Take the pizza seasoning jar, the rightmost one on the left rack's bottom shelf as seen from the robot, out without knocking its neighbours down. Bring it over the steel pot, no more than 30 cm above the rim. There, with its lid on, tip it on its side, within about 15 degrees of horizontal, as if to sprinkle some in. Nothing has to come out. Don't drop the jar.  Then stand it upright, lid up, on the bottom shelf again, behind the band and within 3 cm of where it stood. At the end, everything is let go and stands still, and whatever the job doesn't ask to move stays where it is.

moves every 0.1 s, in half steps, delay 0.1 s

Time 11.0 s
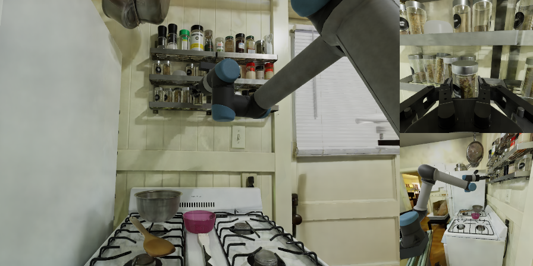C495 R492442474465500594594500535041

R365694411
R348742366
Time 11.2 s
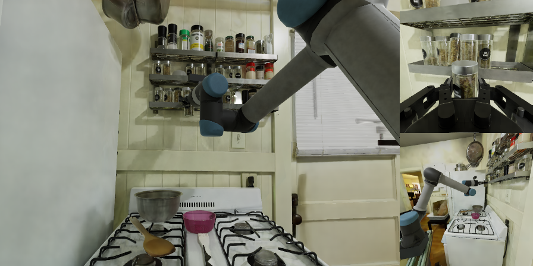C495 R483456468465500594594500535041

R388684391
R387706364
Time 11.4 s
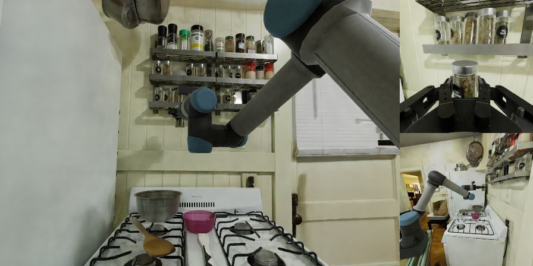C495 R474469462465499594594500535041

R420652393
R435636401
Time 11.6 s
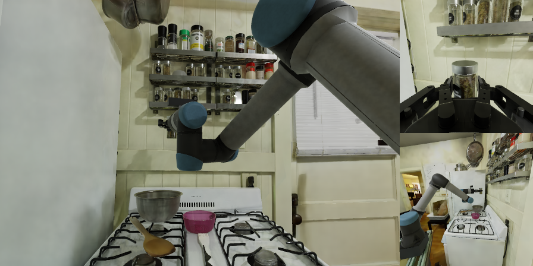C495 R468480454465499594594500535041

R457592430
R475558452
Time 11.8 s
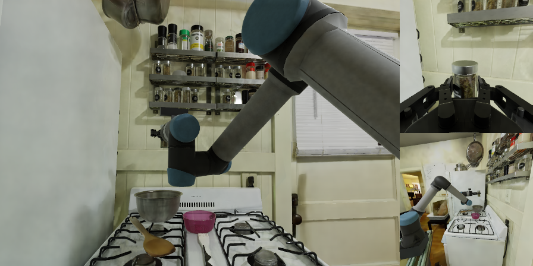C495 R465487449465499594594500535041

R488532471
R493516484
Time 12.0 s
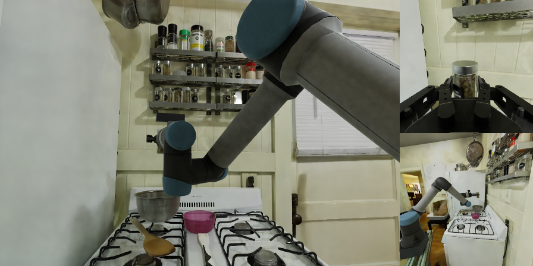C495 R463490447465499594594500535041

R498508491
R499506494
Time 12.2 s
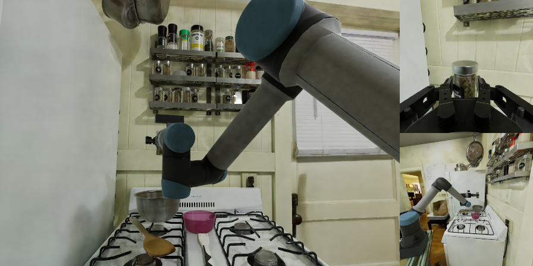C495 R463491446465499594594500535041

R499504496
hold
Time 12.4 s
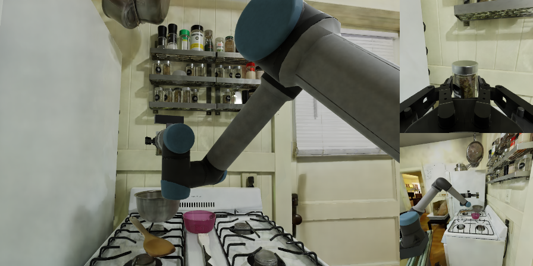C495 R463491446465500594594500535041

hold
hold
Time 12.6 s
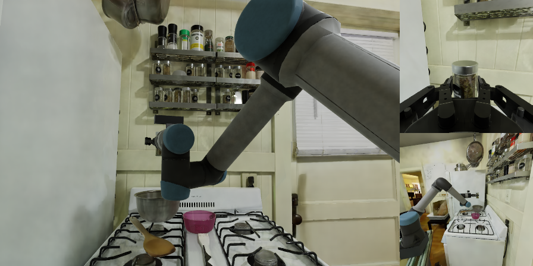C495 R463491446466500594594500534041

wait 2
R500498500515500456490
R500498500531500412490
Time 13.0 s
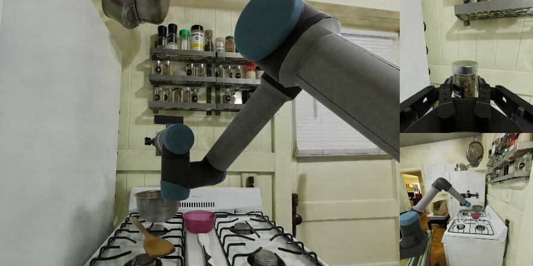C495 R463492446466500594594499534041

R500498500545500373490
R502498500555500346490
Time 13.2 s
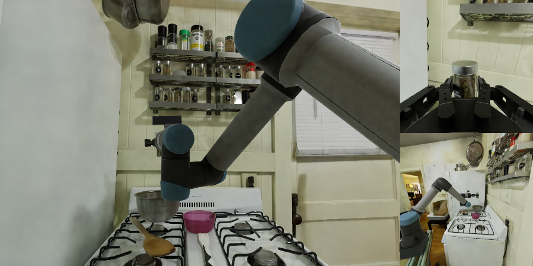C495 R463492446466500594591477534041

R502496500562500333490
R502494500565500328490
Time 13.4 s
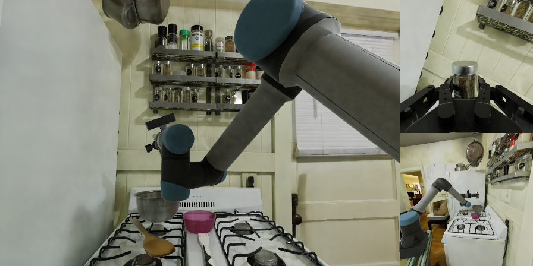C495 R463492446466501594579445529041

R502492500566500324490
R502492500566500322490
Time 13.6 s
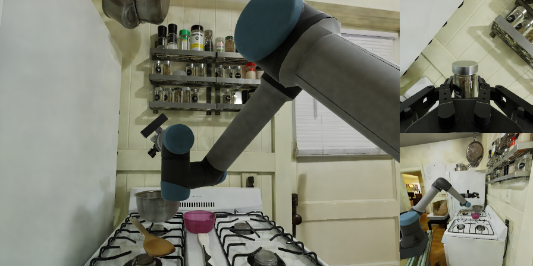C495 R463492445466500594556420521041

R500494500552500360490
R500494500538500398490
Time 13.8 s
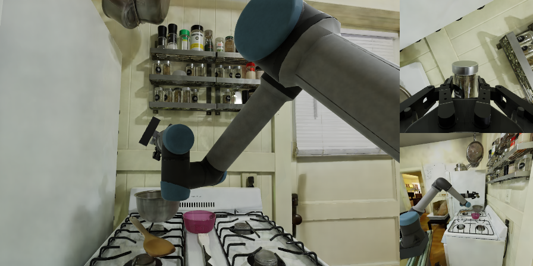C495 R463492445466500594526404510041

R500494500524500435490
R500494500513500466490
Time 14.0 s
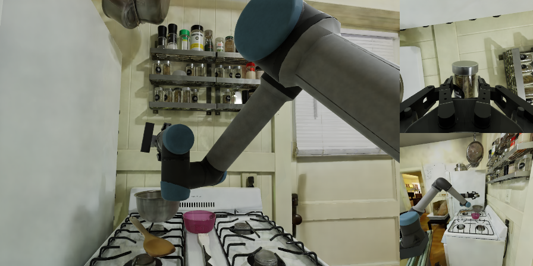C495 R463492445466501594505400502041

R500494500508500483490
R500494500504500493490
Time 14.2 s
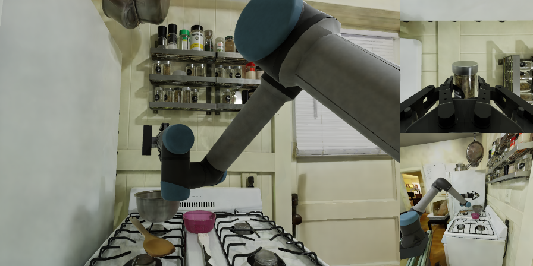C495 R463492445466501594499400500041

R500494500
R500494500
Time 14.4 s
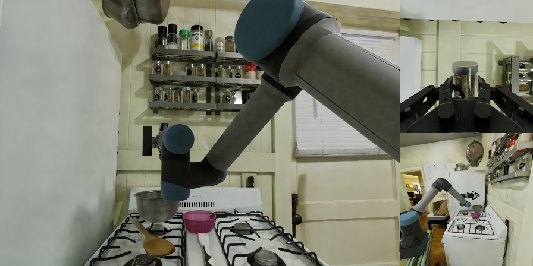C495 R463492445466500594498400500041

R500494500
R500494500
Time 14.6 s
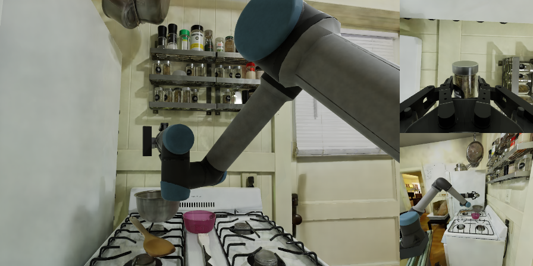C495 R463492445466500594497400499041

R500494500
R500494500
R500496500
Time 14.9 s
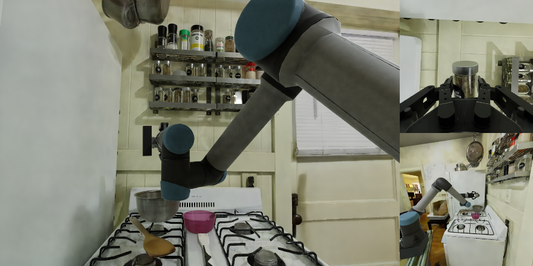C495 R463492446466500594498400499041

hold
hold
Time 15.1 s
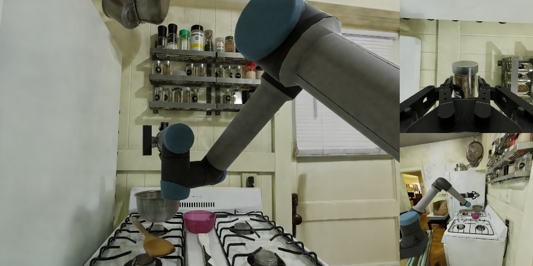C495 R463491446466500594498400499041

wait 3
R502498502500500502490
R504492509496500507490
R511480517495500515490
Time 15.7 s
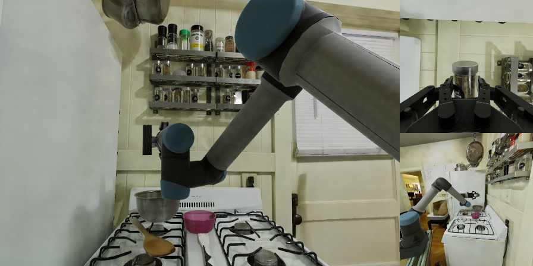C495 R463491446466500594499400500041

R517466528491500525490
R524450540487500534490
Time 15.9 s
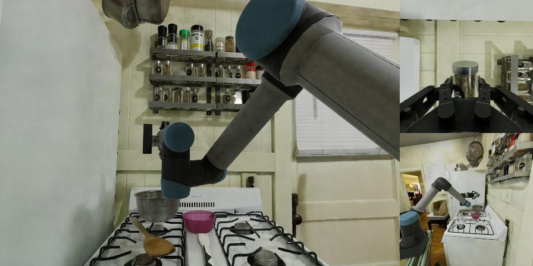C495 R463490446466500594502400501041

R530436551485500544490
R539422559481500553490
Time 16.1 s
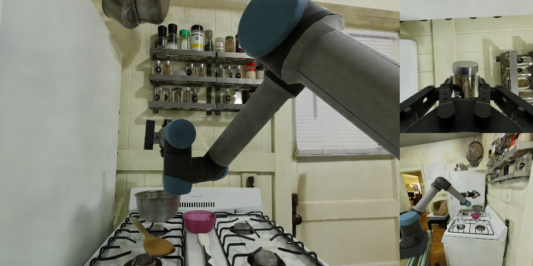C495 R465487449466500594510401504041

R547410567477500563490
R555400571475498570490
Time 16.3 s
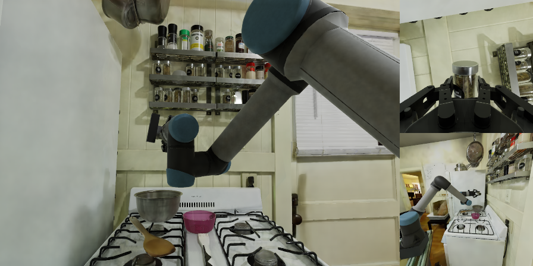C495 R467482452466500594521403508041

R562390574472498576490
R570384576471498580490
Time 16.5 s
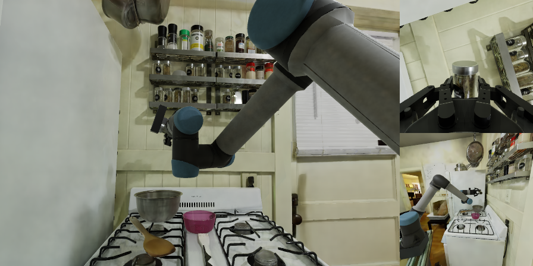C495 R470476457466500594536407513041

R577380573470500584490
R581376570470500586490
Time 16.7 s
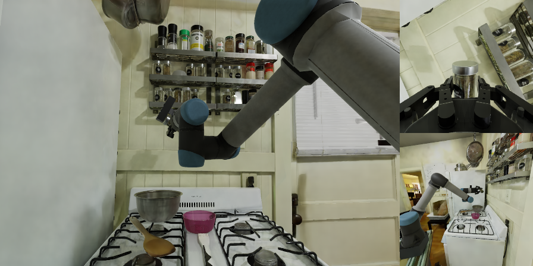C495 R475469461466500594551416519041

R584376567467500587490
R587376561467500587490
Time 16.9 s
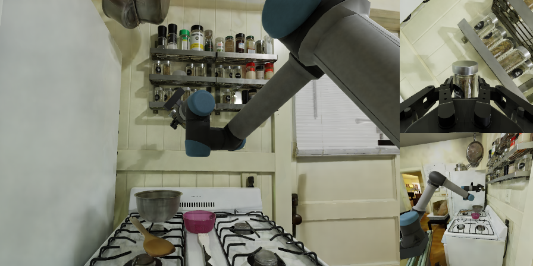C495 R480461465466500594565428524041

R589378555468500585490
R588384549471500582490
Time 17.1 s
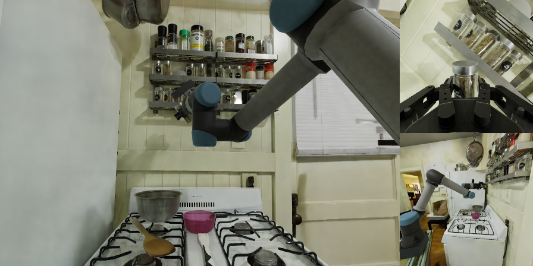C495 R485454469466500594577443528041

R585390542471500578490
R582398538475500572490
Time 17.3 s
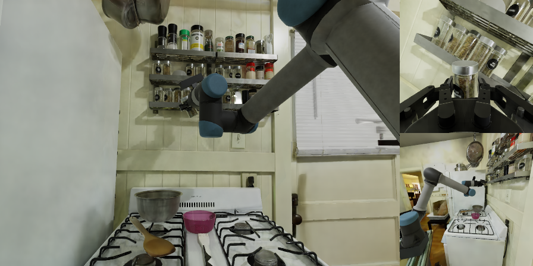C495 R490447472466500594585458531041

R575406530476500566490
R568416525479500559490
